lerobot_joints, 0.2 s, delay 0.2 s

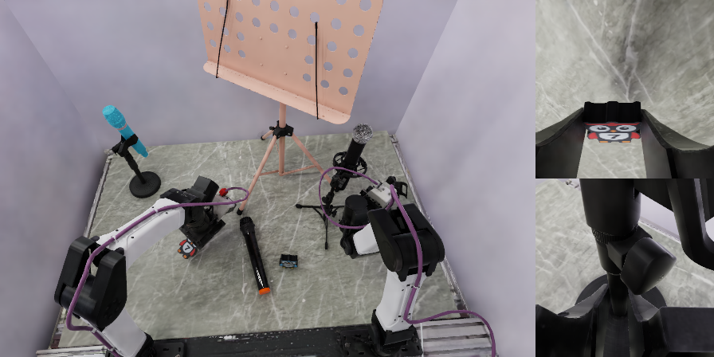R joints 7 111 31 67 55 13, 397 -393 79, 65 -75 -12, -76 -65 -4, 16. L joints -28 101 71 -50 -7 19, 301 182 77, 21 1 -98, -70 -69 -16, 48. Camera -84 -25 924, 57 -2 -82, -6 -100 -2
{"right_j1.pos": 7.0, "right_j2.pos": 111.2, "right_j3.pos": 31.3, "right_j4.pos": 66.9, "right_j5.pos": 55.4, "right_j6.pos": 12.7, "right_grip.pos": 18, "left_j1.pos": -27.6, "left_j2.pos": 101.0, "left_j3.pos": 70.7, "left_j4.pos": -49.5, "left_j5.pos": -6.7, "left_j6.pos": 19.1, "left_grip.pos": 55}

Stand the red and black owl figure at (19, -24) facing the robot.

{"right_j1.pos": 7.0, "right_j2.pos": 111.2, "right_j3.pos": 31.3, "right_j4.pos": 66.9, "right_j5.pos": 55.4, "right_j6.pos": 12.7, "right_grip.pos": 0, "left_j1.pos": -37.2, "left_j2.pos": 84.9, "left_j3.pos": 51.8, "left_j4.pos": -24.7, "left_j5.pos": -15.1, "left_j6.pos": 2.6, "left_grip.pos": 6}
